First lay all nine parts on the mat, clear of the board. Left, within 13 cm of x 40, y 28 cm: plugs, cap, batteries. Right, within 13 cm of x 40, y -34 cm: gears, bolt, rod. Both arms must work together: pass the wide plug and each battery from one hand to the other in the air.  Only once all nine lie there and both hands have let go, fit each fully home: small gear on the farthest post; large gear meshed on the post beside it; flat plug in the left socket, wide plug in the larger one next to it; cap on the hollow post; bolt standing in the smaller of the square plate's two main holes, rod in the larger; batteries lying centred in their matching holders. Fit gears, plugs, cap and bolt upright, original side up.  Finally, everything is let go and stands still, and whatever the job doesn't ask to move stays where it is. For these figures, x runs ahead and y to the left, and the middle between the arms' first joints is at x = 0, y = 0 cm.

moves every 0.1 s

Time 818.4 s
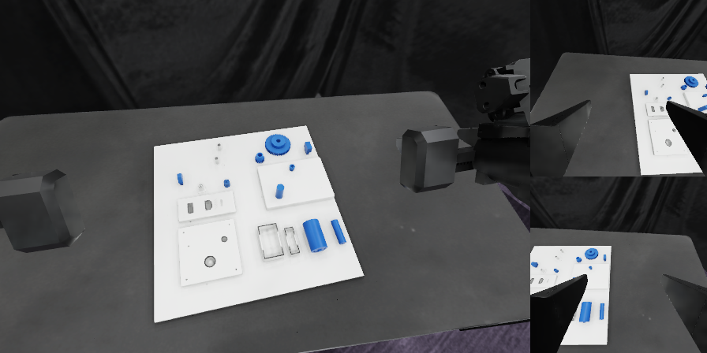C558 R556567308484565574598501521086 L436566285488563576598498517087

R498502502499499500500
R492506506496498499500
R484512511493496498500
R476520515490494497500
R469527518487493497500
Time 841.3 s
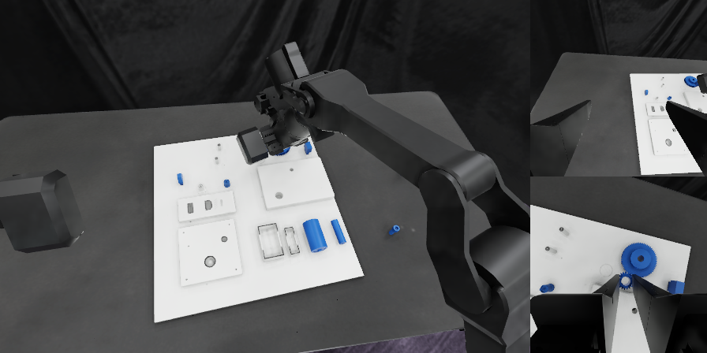C558 R508618344479589540589500546012 L436566285488564576598498517086

hold
R503500500
R512499499500502500500
R523500497500504500500
R535500497500506500500
R544500493500508500500
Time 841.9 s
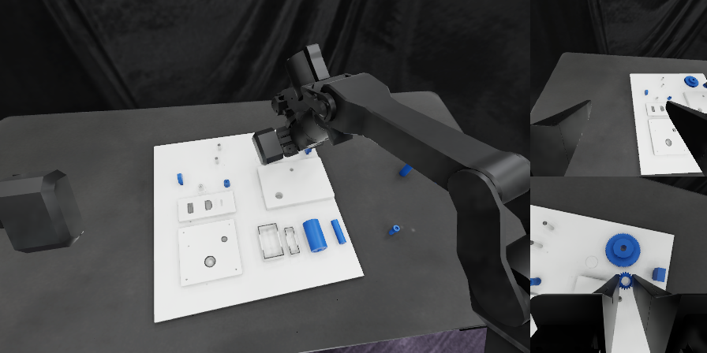C558 R519617343482589542592500540012 L436566285488564576598498517086

R551501488500509500500
R556503484500510500500
R556505478500510500500
R556508473500511500500
R554509469500511500500
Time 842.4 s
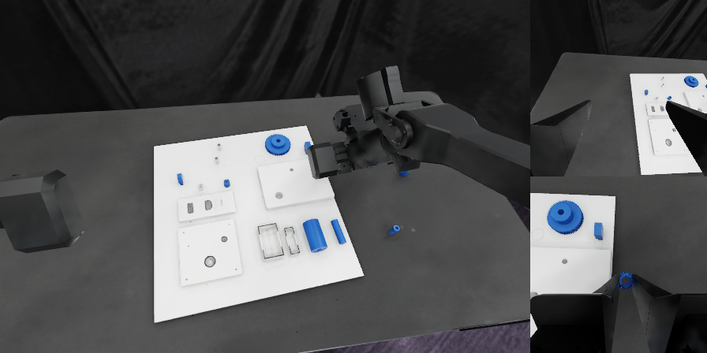C558 R546619333489589545597500523012 L436566285488564576598498517086

R549510467500510500500
R544512466499509500500
R537512468500508500500
R529510472500507500500
R520508478500505500500
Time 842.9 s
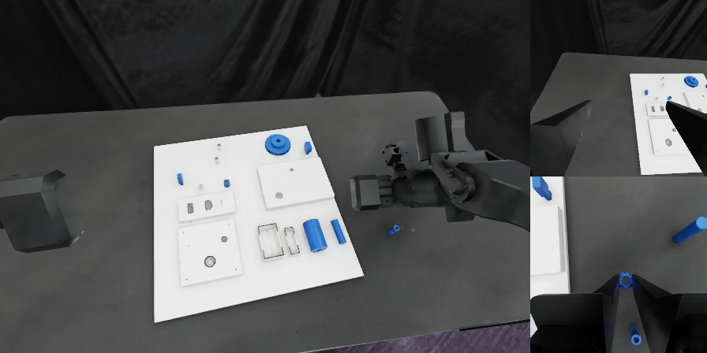C558 R564623318496589546600500509012 L436566285488564576598498517086

R511505487500503500500
R504502495
hold
hold
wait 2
R500506500
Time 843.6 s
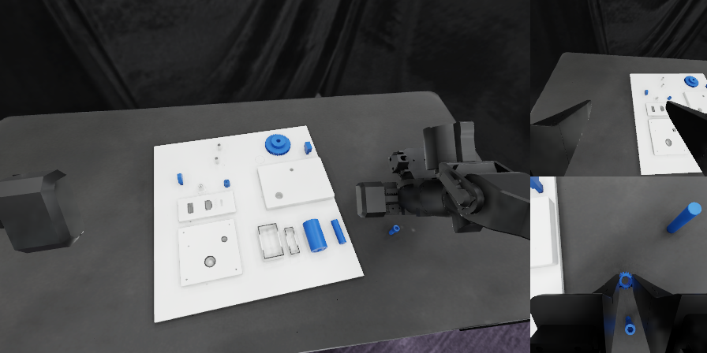C558 R567624315497589546600500507012 L436566285488564576598498517086

R500512499
R501511500
R500509500
R500508500
R500506500
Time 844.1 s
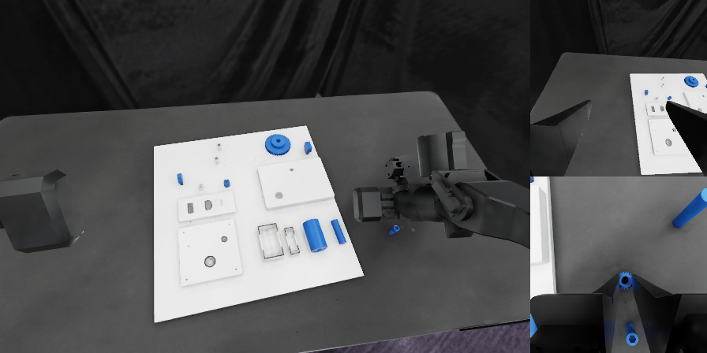C558 R567628315497589546600500507012 L436566285488564576598498517086

R500504500
R499502500500500500522
R499501501500500500522
R500501500499500500514
hold
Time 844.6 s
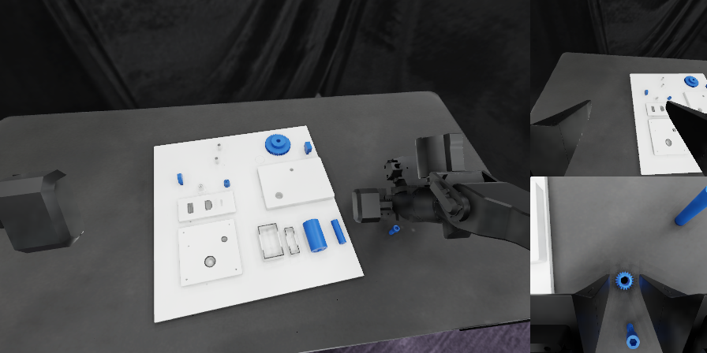C558 R567630315497589546600500507034 L436566285488564576598498517086

hold
hold
hold
R500494500
R501488500
R490478514501498500518
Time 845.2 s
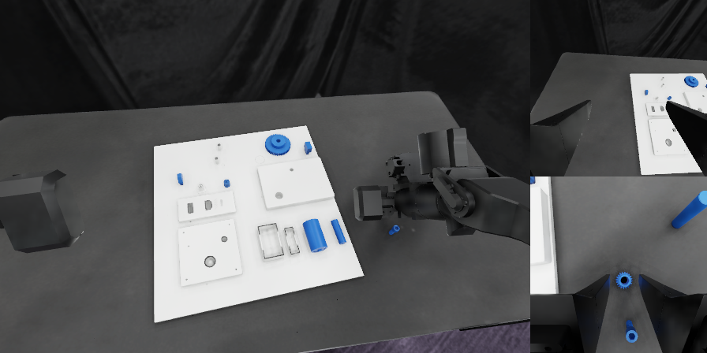C558 R567626316497589545600500507038 L436566285488564576598498517086

R481471528501495500518
R485480521501497500509
R495494506
R501502499
hold
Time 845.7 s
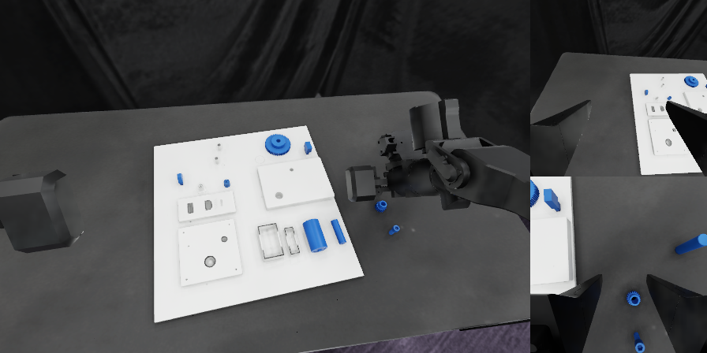C558 R562621322495589546599500511052 L436566285488564576598498517086

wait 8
R498500502
R493497509500498500500
R486496517501496500500
R478494525501495500500
R471494531501494500500
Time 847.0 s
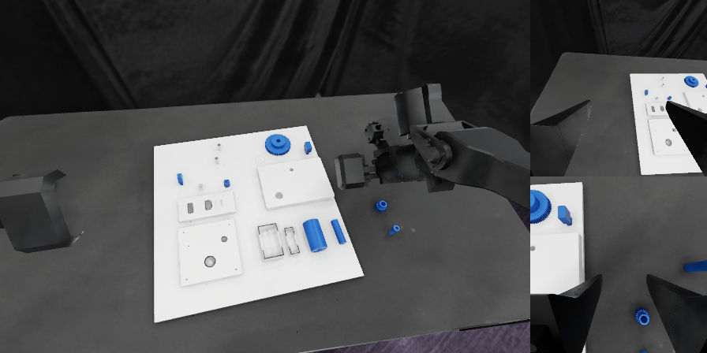C558 R555619330493588547599500516052 L436566285488564576598498517086

R465494534501493500500
R459495535501492501500
R456497535501492500500
R452500532501491500500
R451502528502491500500
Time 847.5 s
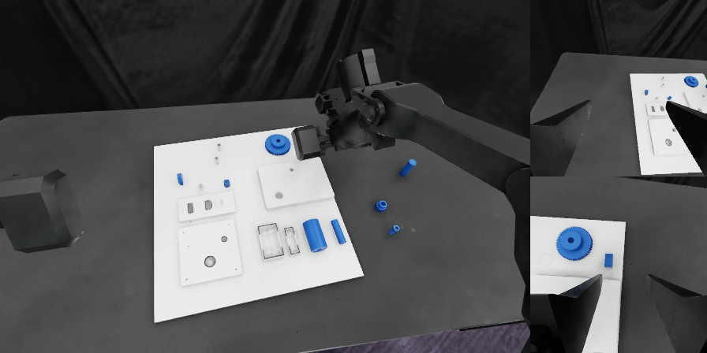C558 R534618347486587546596500529052 L436566285488564576598498517086

R451504524501492501500
R455505519501493501500
R459505514501493500500
R466505510501494500500
R474506507501496500500
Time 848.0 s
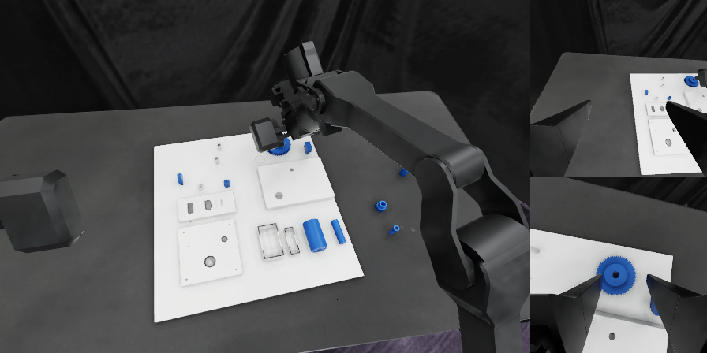C558 R513621354480586546591500540052 L436566285488564576598498517086

R484504503
R494501501
hold
hold
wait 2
R501506501
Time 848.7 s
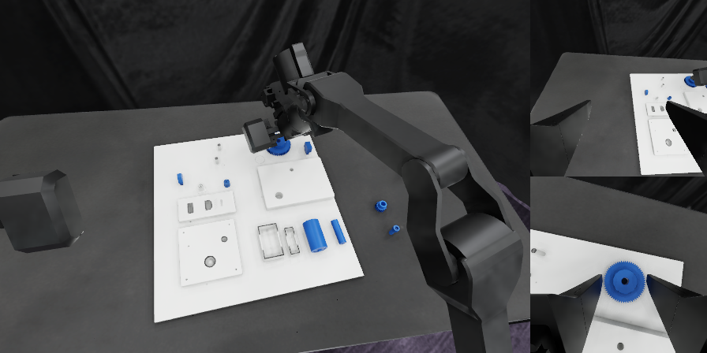C558 R511622355479586546591500542052 L436566285488564576598498517086

R501512502
R502511501
R501508500
R500508500
R500506500
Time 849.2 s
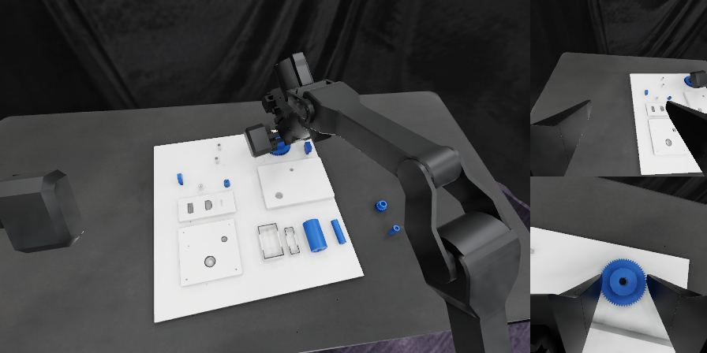C558 R511627355479586546591500541052 L436566285488564576598498517086

R501504500
R501503500499500500473
R500502500499500500473
R500500501500500500486
R500502500500500500495
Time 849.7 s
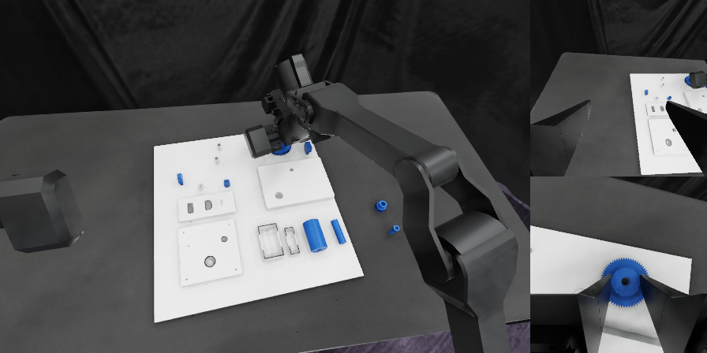C558 R511627355479586546591500541030 L436566285488564576598498517086

R500501500500500500495
R500501500500500500495
R500495500500500500505
R501488499
R512481499500502500500
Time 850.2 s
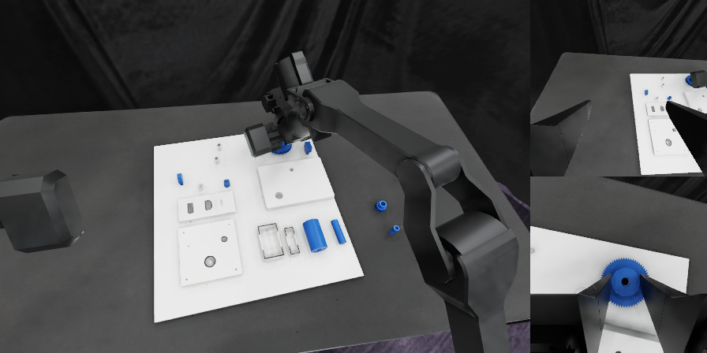C558 R512625355479587545591500541030 L436566285488564576598498517086

R524478498500504500500
R530477498501505500500
R530477498500505500500
R517486499500503500500
R505495499
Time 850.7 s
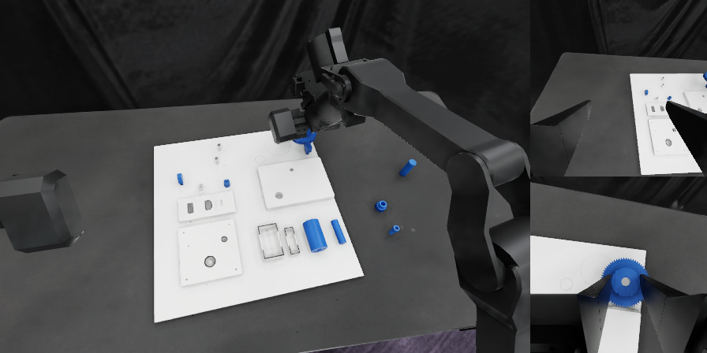C558 R524616355483587547594500534030 L436566285488564576598498517086

hold
hold
hold
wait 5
R504500500
R514502498500503500500
